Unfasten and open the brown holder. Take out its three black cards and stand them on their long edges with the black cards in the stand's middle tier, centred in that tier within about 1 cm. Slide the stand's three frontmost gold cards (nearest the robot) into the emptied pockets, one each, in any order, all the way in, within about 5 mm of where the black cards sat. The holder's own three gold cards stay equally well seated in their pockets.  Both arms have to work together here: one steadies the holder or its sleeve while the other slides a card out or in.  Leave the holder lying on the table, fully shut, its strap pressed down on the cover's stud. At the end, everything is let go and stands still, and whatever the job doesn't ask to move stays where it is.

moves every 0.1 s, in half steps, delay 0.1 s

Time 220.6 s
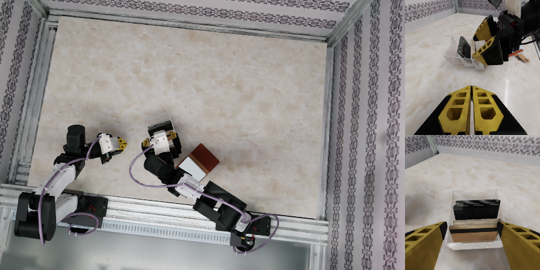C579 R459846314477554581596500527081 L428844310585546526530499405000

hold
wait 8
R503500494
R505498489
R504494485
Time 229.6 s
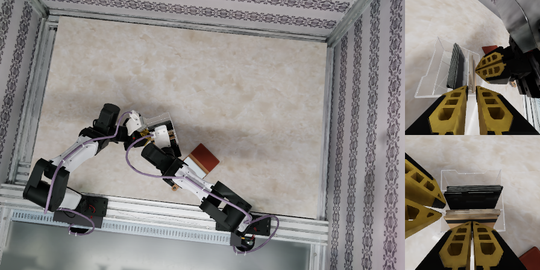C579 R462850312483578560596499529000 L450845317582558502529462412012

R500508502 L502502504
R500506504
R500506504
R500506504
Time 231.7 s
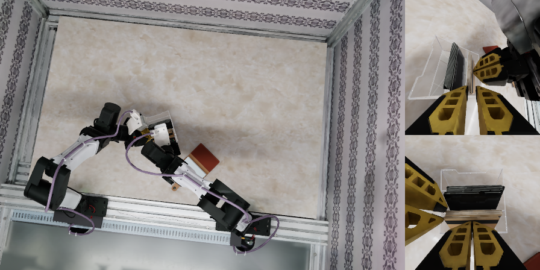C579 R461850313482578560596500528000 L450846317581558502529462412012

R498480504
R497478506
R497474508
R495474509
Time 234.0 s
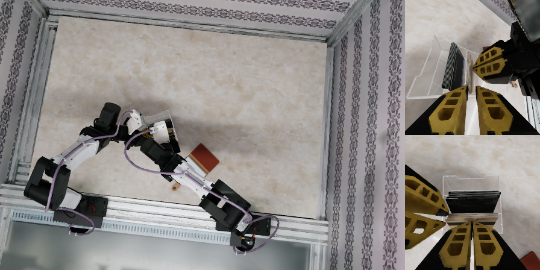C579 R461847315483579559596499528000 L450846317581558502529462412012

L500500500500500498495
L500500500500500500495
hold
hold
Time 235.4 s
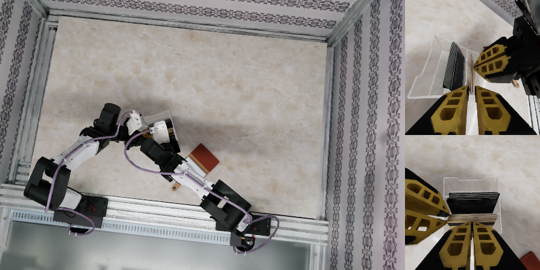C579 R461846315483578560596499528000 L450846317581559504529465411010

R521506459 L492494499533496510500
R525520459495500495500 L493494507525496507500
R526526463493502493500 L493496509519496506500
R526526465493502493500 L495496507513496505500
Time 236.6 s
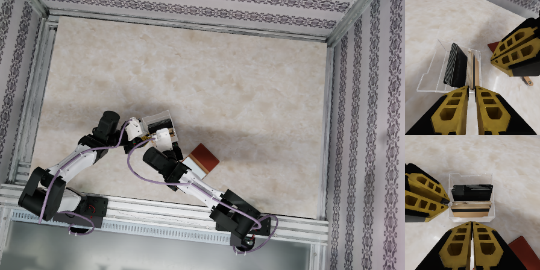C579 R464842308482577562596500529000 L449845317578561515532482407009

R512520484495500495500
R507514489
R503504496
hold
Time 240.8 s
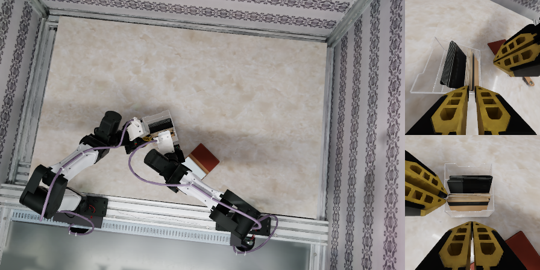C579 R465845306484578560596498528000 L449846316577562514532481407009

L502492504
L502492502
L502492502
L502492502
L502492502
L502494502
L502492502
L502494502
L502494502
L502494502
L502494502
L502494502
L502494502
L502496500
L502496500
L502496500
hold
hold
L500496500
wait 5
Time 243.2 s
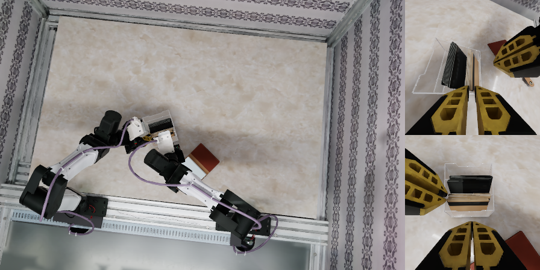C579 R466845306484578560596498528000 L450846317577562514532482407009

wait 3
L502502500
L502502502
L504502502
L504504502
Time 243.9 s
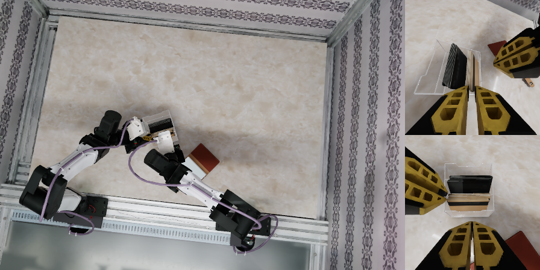C579 R466845306484578560596498528000 L450845317578561515532482407009

L502504502
L502506502
L502506502
L502506500
L502506500
L502506500
L502506500
L502506500
L502506500
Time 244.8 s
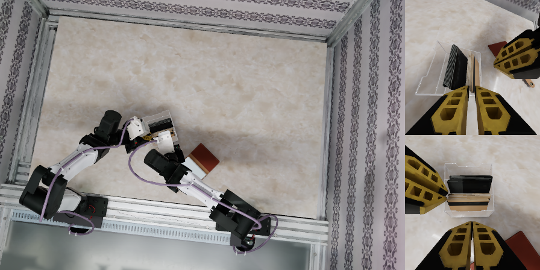C579 R466845306484578560596498528000 L450845317578561515532482407009

hold
hold
hold
hold
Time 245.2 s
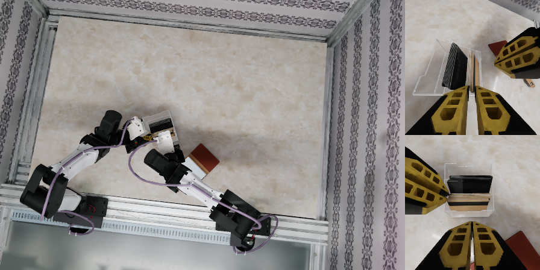C579 R466845306484578560596498528000 L450846317578561515532482407009

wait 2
L500500498
L502500496
L501500494
L503502492
L501502492
L501504490
L499504488
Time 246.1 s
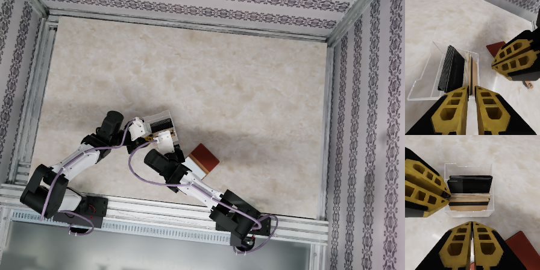C579 R466845306484578560596498528000 L452846316578561514531482407009

L496506486
L493508489
L489508491
L487510492
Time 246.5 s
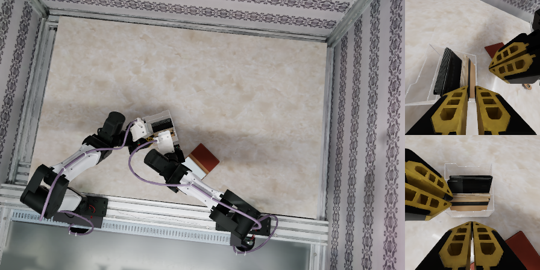C579 R466845306484578560596498528000 L453845316579560513530481407009

L487510492
L487510492
L489506493
L494498499
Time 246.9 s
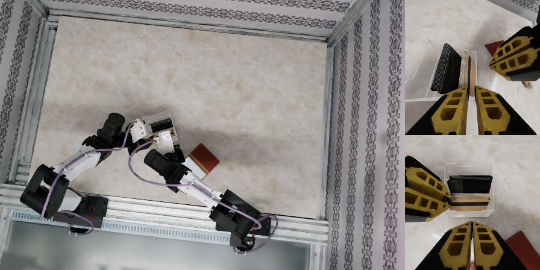C579 R466845306484578560596498528000 L452847315578561514531481407009

L496496498
hold
hold
hold
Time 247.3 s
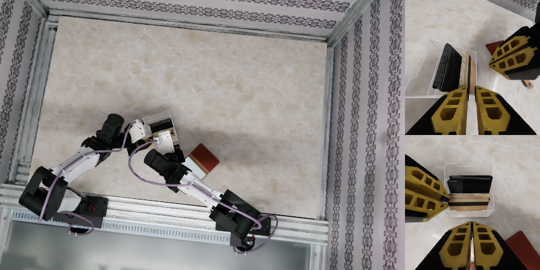C579 R466845306484578560596498528000 L451846315578561515532482407009

hold
L494500501
L488498501
L488498501
L486498502
L483502506
L483504508
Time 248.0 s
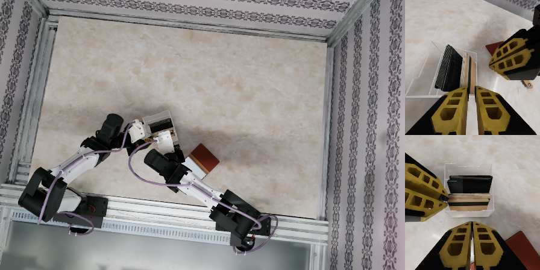C579 R466845306484578560596498528000 L451845315578561516533483407009

L487502508
L495500505
L498500502
L502500502
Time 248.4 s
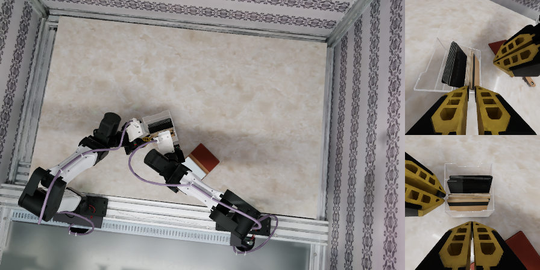C579 R466845306484578560596498528000 L449846316577562517534483407009

L502502504
L502502504
L502502504
L502502504
L502502504
L502502504
L500502504
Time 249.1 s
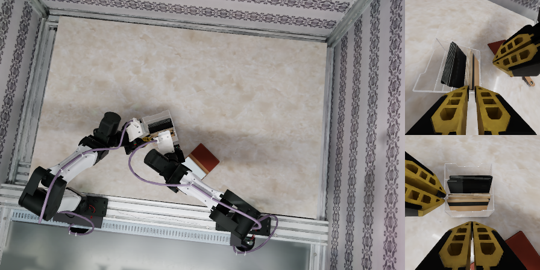C579 R466845306484578560596498528000 L449846316577561516532483407009

hold
hold
hold
hold
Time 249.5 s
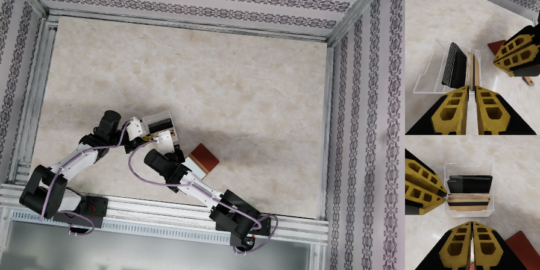C579 R466845306484578560596498528000 L449846317578561514531482407009

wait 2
L502500502
hold
L502500504
L502500504
L502500504
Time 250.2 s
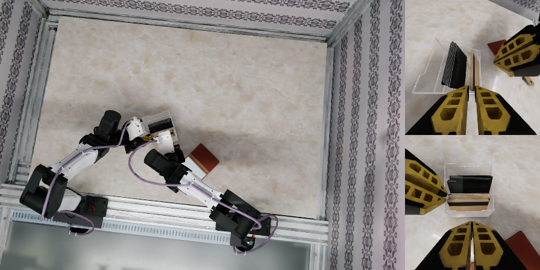C579 R466845306484578560596498528000 L449846317578561514531482407009

hold
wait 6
L502498502
L502498504
L504498503
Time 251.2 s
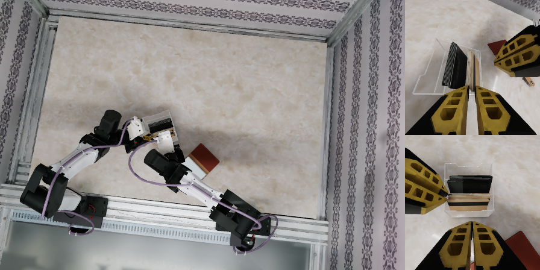C579 R466845306484578560596498528000 L450846317578561514531482407009

L502500504
hold
hold
hold
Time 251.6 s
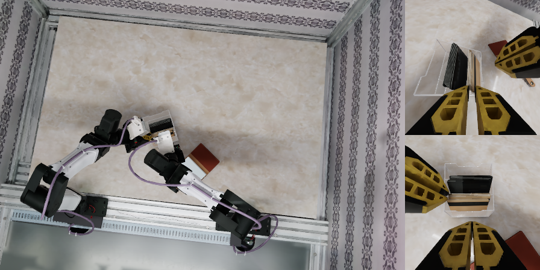C579 R466845306484578560596498528000 L450846318578561514531482407009

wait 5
L500502502
hold
L502502502
L502504502
L500504502
L498504502
L498504500
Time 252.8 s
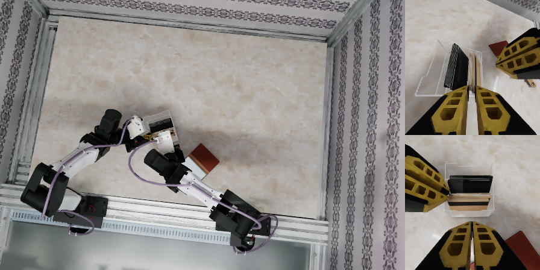C579 R466845306484578560596498528000 L450846318578561515532482407009

L500504498
L500504498
L498504500
L498504498
L498504498
L500504498
L498504498
L498504498
L498504498
L498504498
L498504498
L498504498
L500504498
L500504498
L498504498
L498504498
L498504498
L498504498
L498504498
L498504498
L500504498
L496498497501498494500
L494494497504498485500
L493492495507498477500
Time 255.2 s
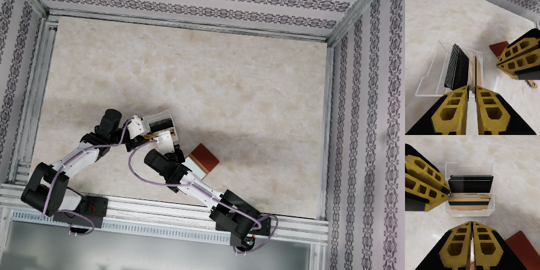C579 R466845306484578560596498528000 L450846319579560516532483407009

L493492493509498471500
L493492493508498469500
L495492493508498467500
L497492494506498467500
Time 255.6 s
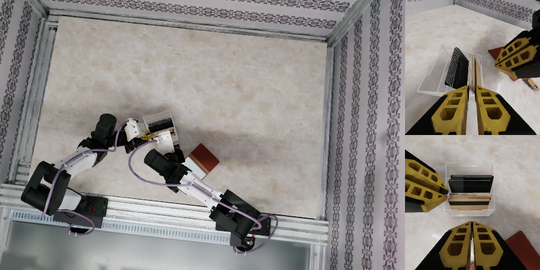C579 R466845306484578560596498528000 L449846318585549520531484406009

L497494494506498469500
L499496494504498479500
L499496494501500488500
L499500492497500494500
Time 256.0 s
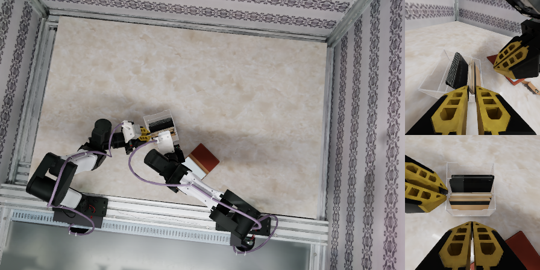C579 R466845306484578560596498528000 L450846318590536523530484406009

L499502492
L497502490
L497502490
L497502490
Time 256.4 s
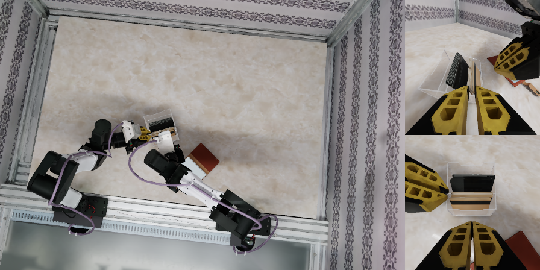C579 R466845306484578560596498528000 L450846319591535523530484406009

L497502490
L497502490
L497502490
L497500492
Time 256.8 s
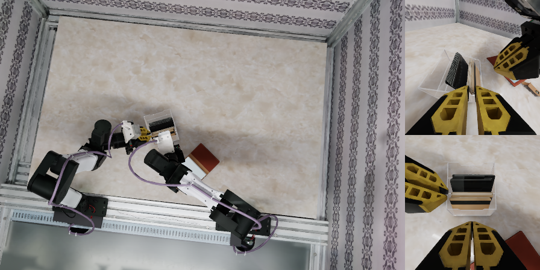C579 R466845306484578560596498528000 L450846318591535523530484406009

L499500492
L499500494
L500500496
hold
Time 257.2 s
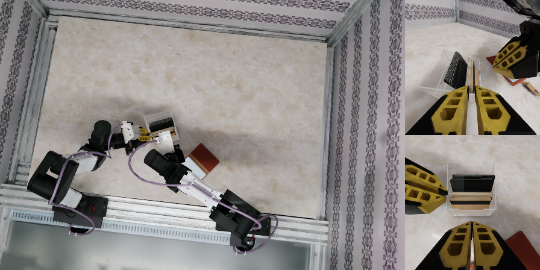C579 R466845306484578560596498528000 L449846318591534523530483406009

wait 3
L500498500
L500496500
L500494500
L500494500
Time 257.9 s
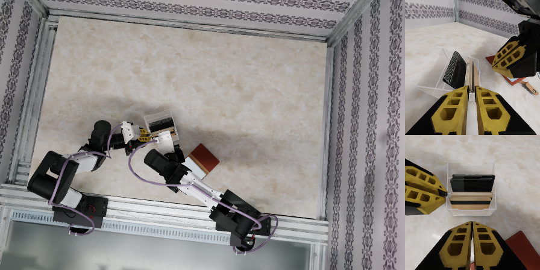C579 R466845306484578560596498528000 L449846317591535522529482406009

L500494502
L500492504
L503492506
L503492508
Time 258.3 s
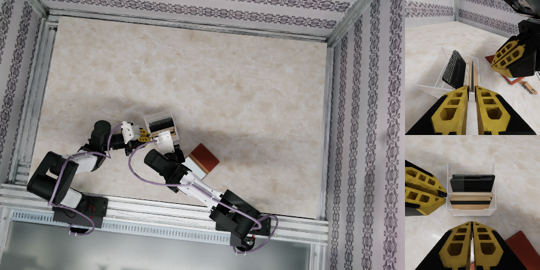C579 R466845306484578560596498528000 L449847317591535521529481406009

L505492509
L505492511
L505492511
L505492511
L505492511
L505492511
L505492511
L505492511
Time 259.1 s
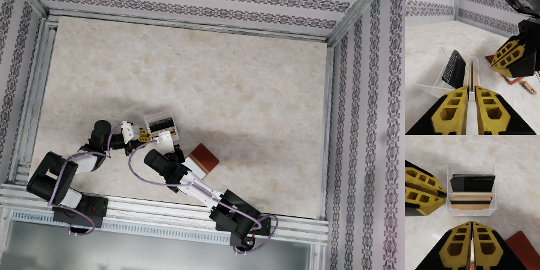C579 R466845306484578560596498528000 L449847317591536521529481406009

L505492509
L503492508
L503496506
L502496504
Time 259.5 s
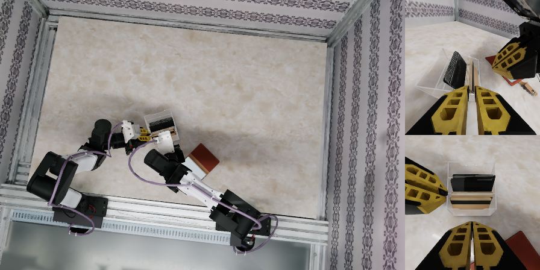C579 R466845306484578560596498528000 L450846318591535521529481406009

L502496504
L500496504
L500496504
L500496502
L502496502
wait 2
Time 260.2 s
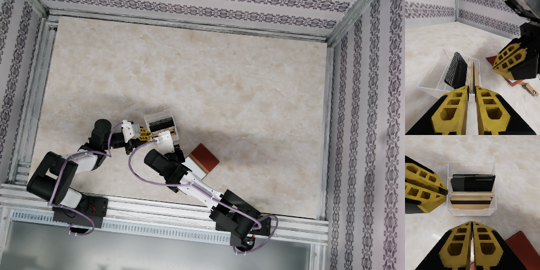C579 R466845306484578560596498528000 L450846318591535522530482406009

hold
hold
hold
hold
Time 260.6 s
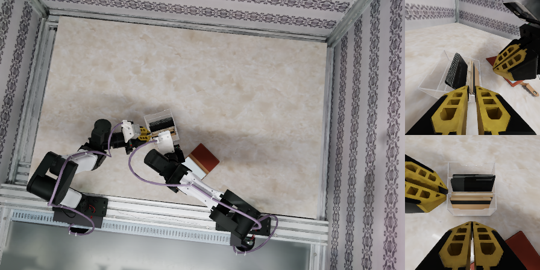C579 R466845306484578560596498528000 L450845318591535522530483406009

L500502500
L502502502
L502504502
L504502502
L502502502
L502500504
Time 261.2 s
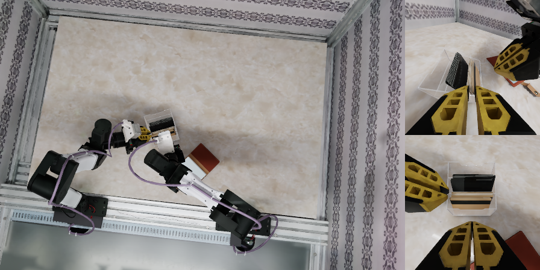C579 R466845306484578560596498528000 L450846319591535523530482406009

hold
hold
hold
hold
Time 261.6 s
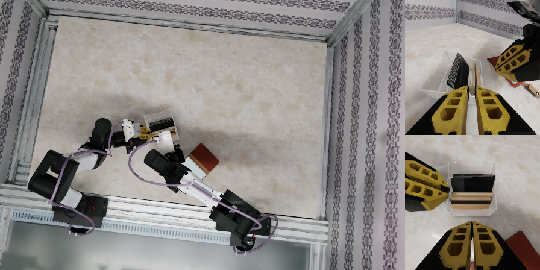C579 R466845306484578560596498528000 L450846319591534523530483406009

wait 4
L502502498
L502502498
L503502496
L503502496
L503502496
L502502496
L502502496
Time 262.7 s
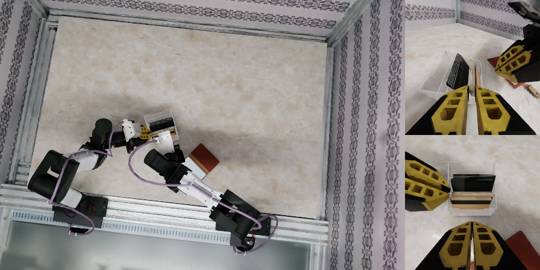C579 R466845306484578560596498528000 L450846319591534523530483406009

L500502496
L500502496
L500504496
L500504496
L500502496
L500502496
L498502498
L498502498
L498502498
L498502498
L498502498
hold
hold
L498502498
L498502498
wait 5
L500502496
L500502496
hold
hold
hold
hold
L498502496
L498502496
L497502494
L497502492
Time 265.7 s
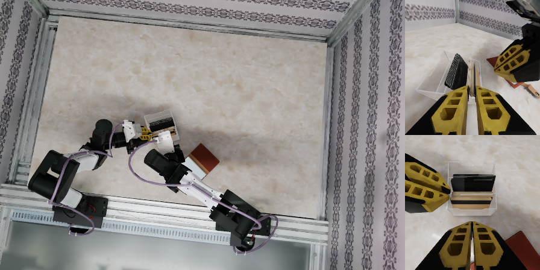C579 R466845306484578560596498528000 L451846319591534523530483406009

L495502493
L495502493
L495500495
L495500495
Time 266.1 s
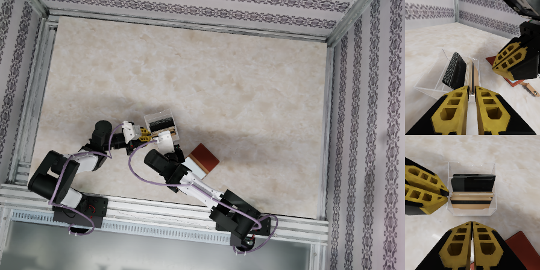C579 R466845306484578560596498528000 L450846318591534522530483406009

L495498495
L497498494
L498496496
L500496500
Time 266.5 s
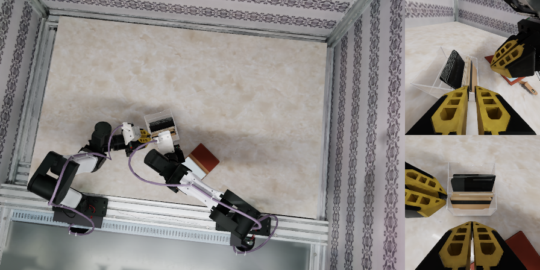C579 R466845306484578560596498528000 L450847316591535522530482406009

L500494502
L500494502
L500494502
L500494502
L500494504
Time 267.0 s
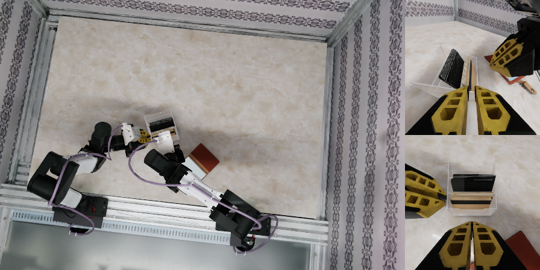C579 R466845306484578560596498528000 L449847316591535522530481406009

L500492504
L502492504
L502492504
L503492506
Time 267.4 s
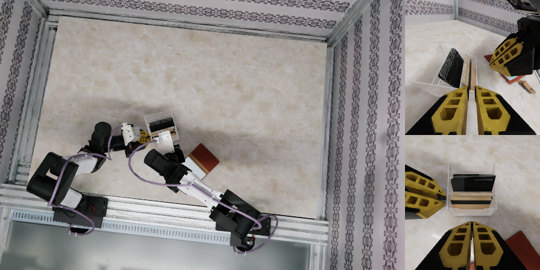C579 R466845306484578560596498528000 L449847316591536521530481406009

L501492506
L503492506
L503494506
L503494506
L501494506
L502494504
L502496504
L502496504
L501496506
L500496504
L500496504
hold
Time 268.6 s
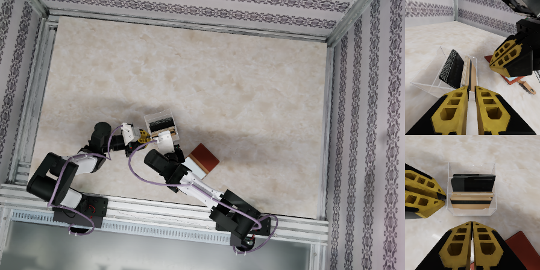C579 R466845306484578560596498528000 L449847316591535522530482406009

hold
L506496497503502508500
L509492493504504518500
L509492491505504526500
L510500481502504530500
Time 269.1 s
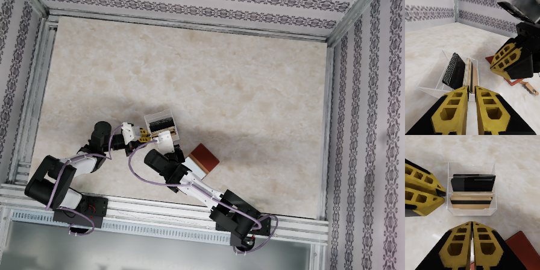C579 R466845306484578560596498528000 L450843317590536524530487405009

L505526477494504535500
L501544478490502535500
L498548482490502531500
L496542484491500525500
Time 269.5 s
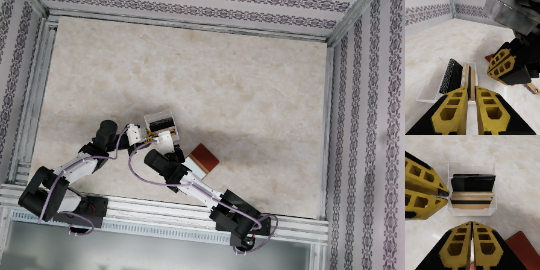C579 R466845306484578560596498528000 L453842316586545523529495404009

L494536487492500517500
L497530488492500513500
L497528490493502509500
L499530488491502507500
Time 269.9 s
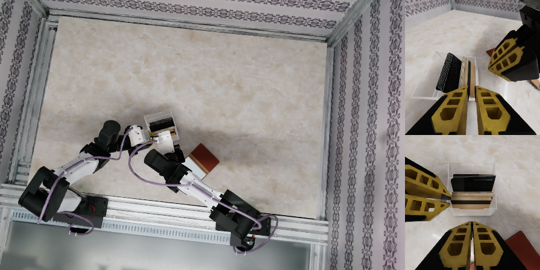C579 R466845306484578560596498528000 L453844315583550524529497404009

L499534488491502507500
L499536488491502507500
L499534488491502505500
L501528488493502505500
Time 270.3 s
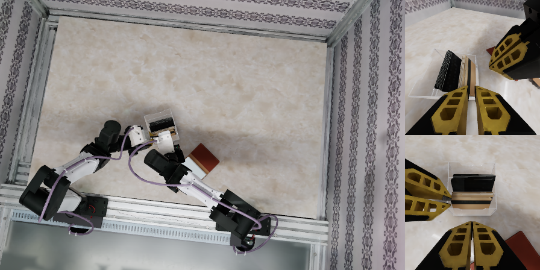C579 R466845306484578560596498528000 L452846315582552524529497404009

L501524488493502505500
L501524488493502505500
L501524488493502505500
L501524488493502505500
